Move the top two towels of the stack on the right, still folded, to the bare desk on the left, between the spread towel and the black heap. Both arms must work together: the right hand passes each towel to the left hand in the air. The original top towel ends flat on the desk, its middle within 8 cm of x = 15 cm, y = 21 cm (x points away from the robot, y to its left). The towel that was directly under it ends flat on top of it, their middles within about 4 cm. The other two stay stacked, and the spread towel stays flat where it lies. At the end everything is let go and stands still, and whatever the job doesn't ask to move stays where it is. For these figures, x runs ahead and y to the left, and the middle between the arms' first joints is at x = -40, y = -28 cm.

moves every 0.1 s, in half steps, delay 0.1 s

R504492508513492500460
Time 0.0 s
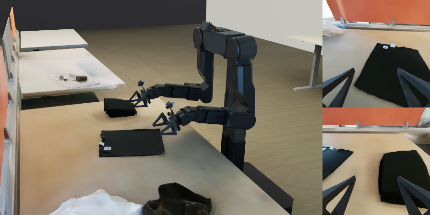C520 R456679762413537469466499594099e566674814 L493673654411533470467497594099e610675685

R510488514526482499460
R512472527546468501462
R513466534561458502482
R511466534566454504500
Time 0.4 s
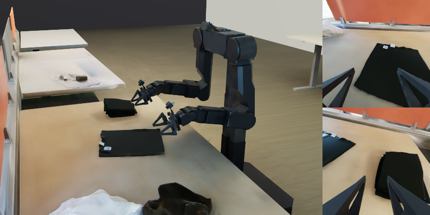C520 R459678765420548464451481585049e561671823 L493673654411533470467497594099e610675685

R506464530566456504500
R505472527564456504500
R505476527563454503500
R506486532563454501500
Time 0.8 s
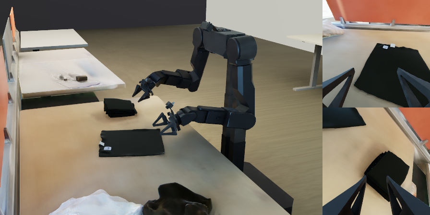C520 R462674771431565467429449548047e547659843 L493673654411533470467497594099e610675685

R506490532563456501500
R507502534561456500500
R505510534561456500500
R502516537551466499500
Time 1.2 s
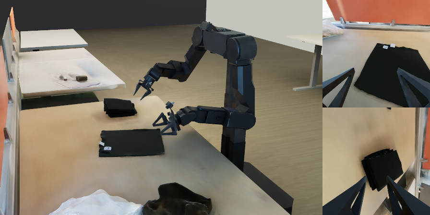C520 R464674777441578478421439497047e532645853 L493673654411533470467497594099e610675685

R496516528538476501500
R496516522521490501500
R499508510507498498500
R497502509
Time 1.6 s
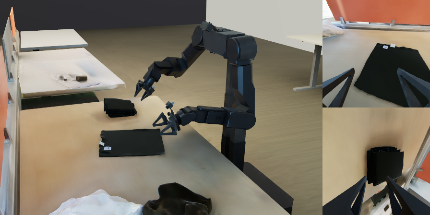C520 R465677780444581486423442473047e526639855 L493673654411533470467497594099e610675685

R497502508
R495502509
R495502509
R495502507
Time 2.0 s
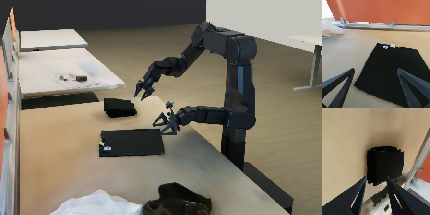C520 R464677781444582486423442473047e526638855 L493673654411533470467497594099e610675685

hold
hold
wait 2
R495508502
R490516503
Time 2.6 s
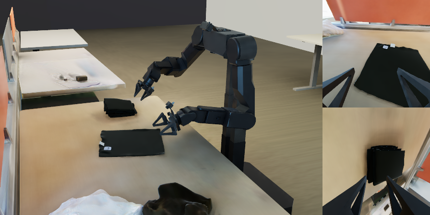C520 R464677781444582487423443472047e525638855 L493673654411533470467497594099e610675685

R481534506
R473546503500500500500
R475548498
R479540493
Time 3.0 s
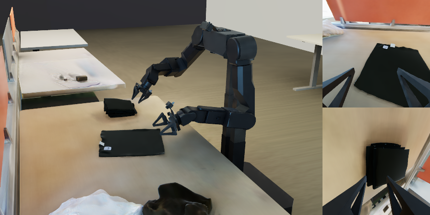C520 R460683784443582488424443471047e525638855 L493673654411533470467497594099e610675685

R487532483
R491526482
R495516485
R499508485
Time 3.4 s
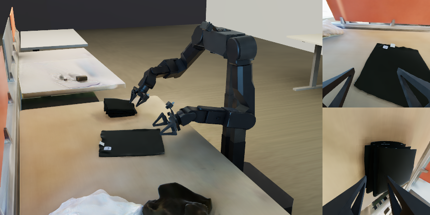C520 R457688784444582489423443471047e524639853 L493673654411533470467497594099e610675685

R501502485497498501460
R503502486497498501460
R505502485496500501466
R507506486498498499486
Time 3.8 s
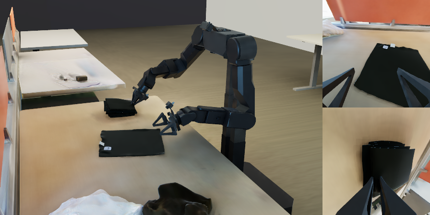C520 R455688784443581488424442471012e523639853 L493673654411533470467497594099e610675685

R507504487498498499490
R505502493498500499490
R503502497498500499490
hold
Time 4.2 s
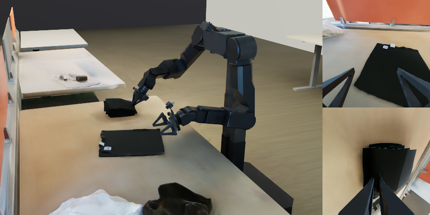C520 R456689782443581488424442471010e523640852 L493673654411533470467497594099e610675685

hold
hold
hold
hold
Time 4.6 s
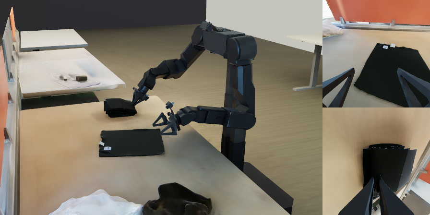C520 R456689782443581487424442471010e523640852 L493673654411533470467497594099e610675685

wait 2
R502490501
R502480501
R498454499 L495490507493504502464
R492432499 L493482513486508504464
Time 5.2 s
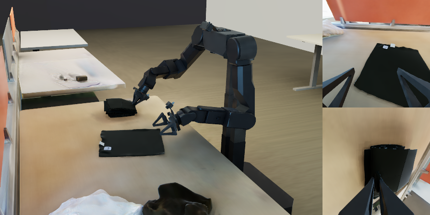C520 R457688782445583487422444472010e523640852 L493673654411533469467497594093e610675684

R480402497500500506490 L486468527466518507477
R470378494499500508490 L484454533449526512500
R464360483500492511491 L481452536444532514500
R465354473500484511491 L482456534442532514500
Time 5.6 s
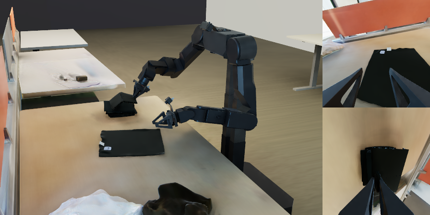C520 R458673779448584486421446471010e519637851 L490667659405519475479520596062e611674679

R464368441499476510491 L482464532443530512500
R467390419499470508491 L477464530442530514500
R474426391499464504491 L473464529442532516500
R475452372497462501491e412456418 L472472526443532512500
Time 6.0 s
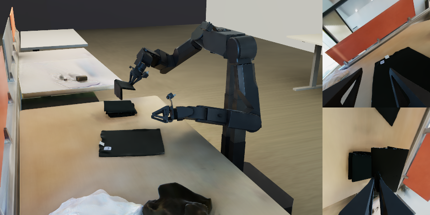C520 R454651766449582475430443457010e505629844 L487659666400501492494557582062e611670666

R481474366496460499491e421462411 L472482524442530509500
R477480378502462501491 L472480524441530511500
R484490371499464497491 L471480524443530512500
R488494364496466499491 L469480523442528514500
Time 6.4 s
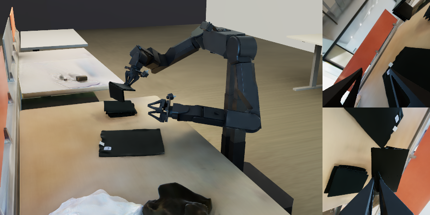C520 R452647740459582460445443439009e491624826 L482653673402493516502586552062e605664652

R492496378497472497491e451452415 L464482525442528514500
R490494395499476497491e451426434 L461484527443530512500
R478496431506484506491 L457484527445528511500
R483500441502492501491 L453484524447526513500
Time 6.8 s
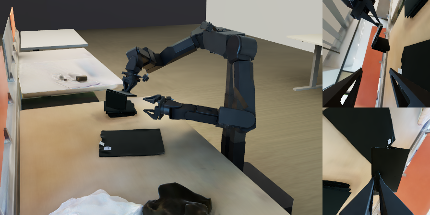C520 R452648716471582451457443430009e483619808 L476650680408495540500599513062e595657642

R496502450502492501491 L460488522461518510500
R490494467e483458477 L468496512476510502500
R482488490e487462495 L484504503487504500500
R480490508502502505491 L491504495
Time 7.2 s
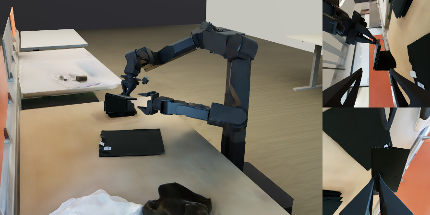C520 R453649705475582449461443428009e480614801 L470647685414500551494599490062e585652637

R481492510 L496504492
R486492510 L496502494
R486492510 L496502494
R486492510 L496502494
R486492510 L498500495
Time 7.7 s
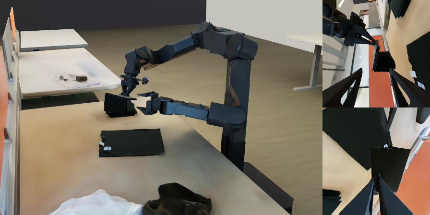C520 R452649705474582449461443428009e479613800 L469647685414501551494599489062e584651637

R488492509 L499500496
R492494506
R497498503
hold
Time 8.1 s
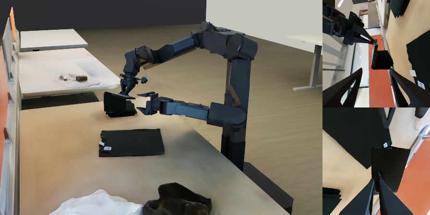C520 R451648706473582449461442428009e479612801 L469647684414501551494599488062e584651637

hold
hold
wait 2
L491496507499500502489
L481494517497500503489
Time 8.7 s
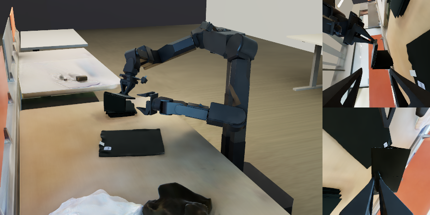C520 R451648706473582449461442428009e479612801 L469647684414501551494599488060e583651637

L458488536490500505493
L438484555484502509500
L427484563490504509500
L426492553494502506500
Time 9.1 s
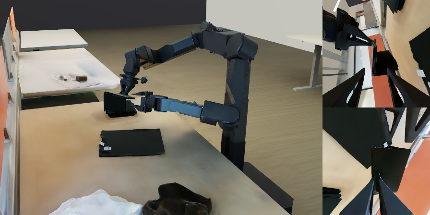C520 R451648706473582449461442428009e479612801 L461646689414503551490597477051e575650638

L433498515
L439492487
L456488470
L469488472
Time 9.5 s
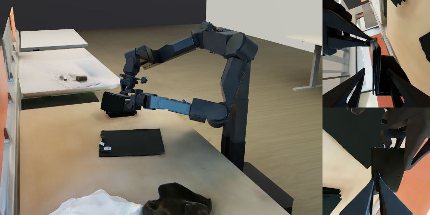C520 R451648706472582449461442428009e479612801 L449645690414504551488595473051e564648642

L488492492
L494494500
L498492506506500500460
L498492506506500500460
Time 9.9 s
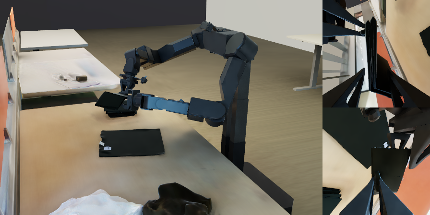C520 R451648706472582449461442428009e479612801 L446644687414504550489596473044e562646641

L497490508504500501462
L499496508502500501482
L501500504502500501492
L501500504502500501492
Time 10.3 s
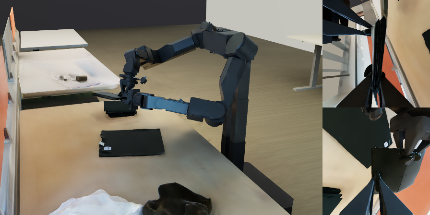C520 R450648707472582450460443428009e479612801 L446643688414503551488596474008e562646642

L501502504500500500492
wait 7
R501500498500498500522
R501500498500498500522
R501498498500500500518
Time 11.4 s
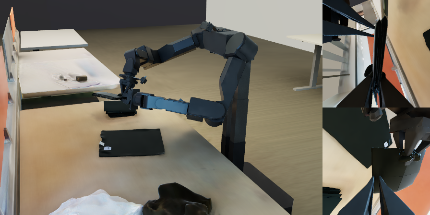C520 R450648707473582449461442428019e479612801 L446643688413503550488596474008e561646642

hold
L501500496
L502500494
L502500494
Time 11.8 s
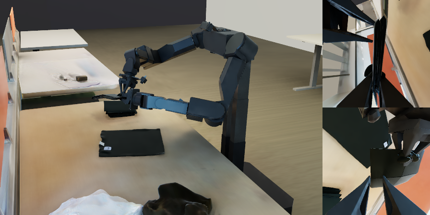C520 R450648707472582449461442428028e479612801 L446643689414503550488596475008e561647642

R499494510 L500502494
R498486518
R500476542 L507500487501498498492
R493466568e501470564 L512498477501496496492
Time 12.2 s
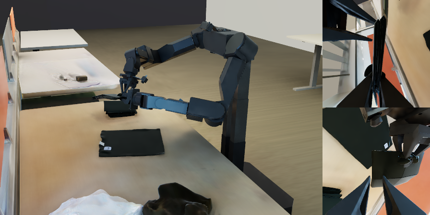C520 R452647708474582449461443428028e479611803 L446643689414503550488596475008e562646642

R495472600501512503500e512478593 L522496450502490494492
R499484618504520506500 L533494431505486493492
R513506619502524505500 L544502405507478487492
R525530621502528501500 L551504391506470483492
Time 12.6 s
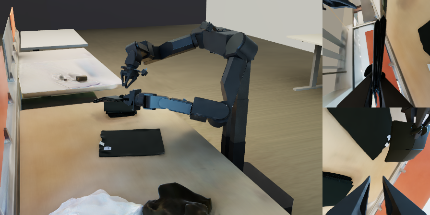C520 R451642726467582453455443431028e482608819 L449643679410506544496597477008e567645638

R529546623503532499500 L557502374508462477492
R525548621504534501500 L560498366510456476492
R529558616504536501500 L557498367510454476492
R532566609502536501500 L556502371511454474492
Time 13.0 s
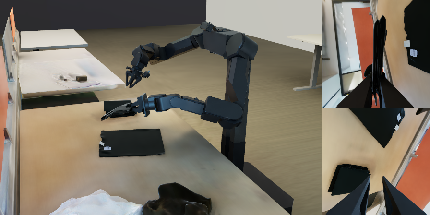C520 R454649749456582464440443444028e493613839 L459646652404522516520597486008e579644631

R533574605503534499500 L553508372510452472492
R529576605504534499500 L552510370510452472492
R527580598504530499500 L550516363511454474492
R524584593504528499500 L551524355511454474492
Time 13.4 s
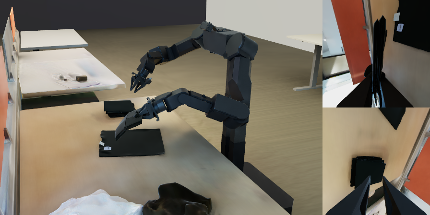C520 R458663769447582476429442460028e505617853 L469649628410542488542591505008e586642628

R522576576503522497500 L551538342510456476492
R519566562505516498500 L547538341509462480492
R509544546503510499500 L545544348504476489492
R508536537503506499500 L545552355501488496492
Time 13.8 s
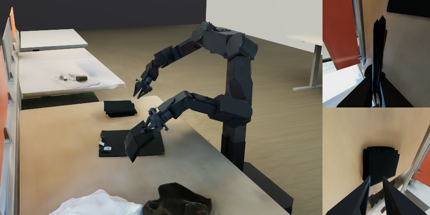C520 R462676781445582484424442470028e513618859 L478657601422556471551583522008e589639625

R500520530504506499500 L547574377498492493492
R502514520503504497500 L543590403500492489492
R500508513 L534590452503496492492
R499508515 L531586483502496494492
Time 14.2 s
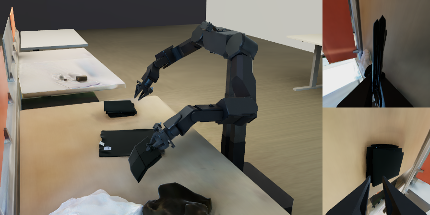C520 R462679783444582485424442471028e515619861 L484668581424556468551583524008e592634622

R499508515 L533582503
R499506515 L535592516502500494492
R499506510 L541592523503500492492
R498502506 L545582524504500495492
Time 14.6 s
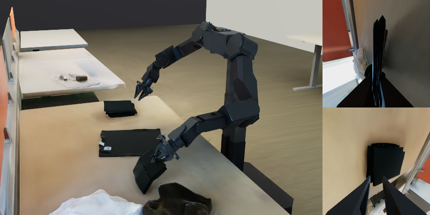C520 R462679784445582486423443471028e515618861 L488678580424555466550583524008e595637623

L552566527
L558554529
L546528527
L534512523
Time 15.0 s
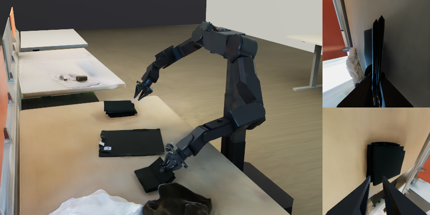C520 R462679785444582486423443471028e515618861 L498691584425557466551582524008e602641626

L526508511
L518510504
L510508501501500496520
L510508501501500496520
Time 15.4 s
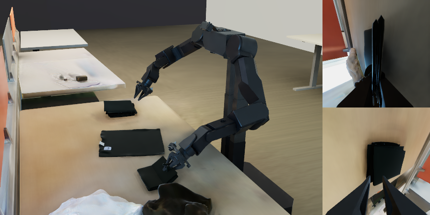C520 R462679785444582486423443471028e515618861 L500692586424557467551582524009e606642627

L508506501501500498517
L509504499
L507504498
hold
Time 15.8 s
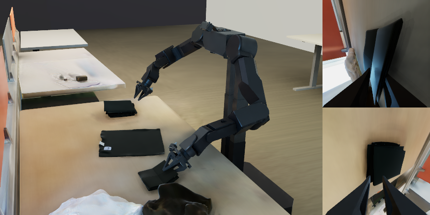C520 R462679785444582486423443471028e515618861 L501693587425558468552581525026e606642627

hold
L509496505
L518494509
L536494517
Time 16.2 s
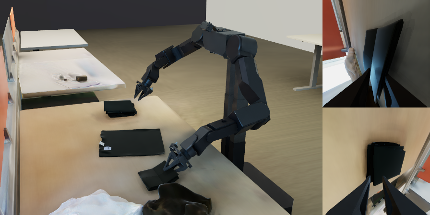C520 R462679785445582486423443471028e515618861 L503693587425558467552581525026e608641627

L548492521
L555474526
L554456527
L543422523
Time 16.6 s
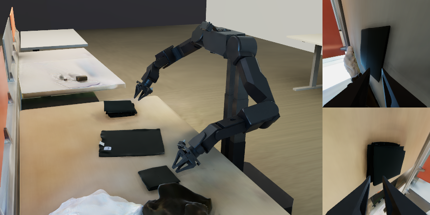C520 R462679785445582486423443471028e515618861 L513691591426559467553581526026e618639627

L534402523
L521402518494504504500
L514414514494504504500
L509444512
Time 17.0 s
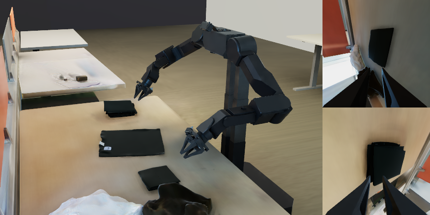C520 R462679785445582486423443471028e515618861 L520675594426558467553581525026e629631625

L504462506
L501482503
L502494501
hold
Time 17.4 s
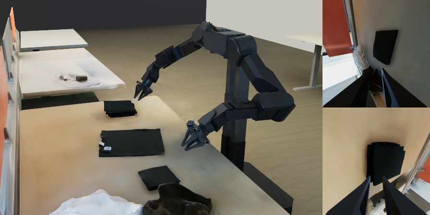C520 R462679785445582486423443471028e515618861 L521669595425557467552582524026e631628624

hold
hold
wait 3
R496510501
R489518500
